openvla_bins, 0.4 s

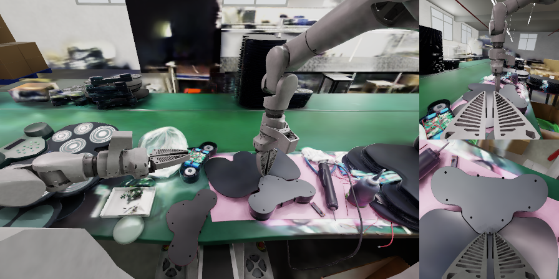R 213 126 664, 3 86 51, -90 24 -36, 10. L -80 52 549, 93 -8 36, 35 47 -81, 13. Base. Camera 558, 1 -81 -59

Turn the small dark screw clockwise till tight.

127 134 132 129 128 129 26 128 128 128 128 128 128 30 128 128 128
